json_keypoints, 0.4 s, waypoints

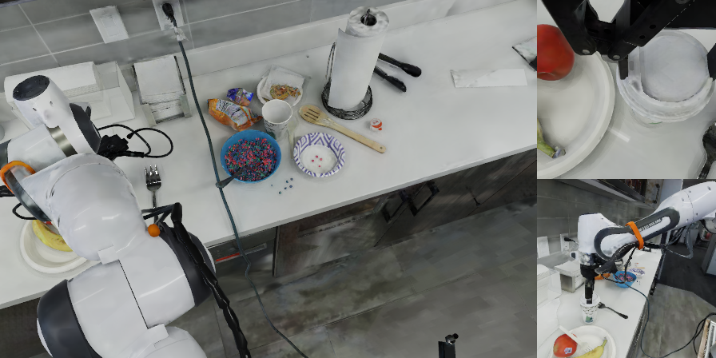R 571 326 129, 0 0 -100, 73 -68 0, 70. Camera 101 -113 1037, 45 0 -89, 1 -100 0
{"arm": {"points": [571.5, 326.3, 249.0, 538.4, 356.6, 129.0, 604.1, 295.2, 129.1]}}

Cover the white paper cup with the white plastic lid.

{"arm": {"points": [571.6, 325.4, 249.6, 532.7, 362.5, 129.5, 611.0, 288.3, 129.7]}}
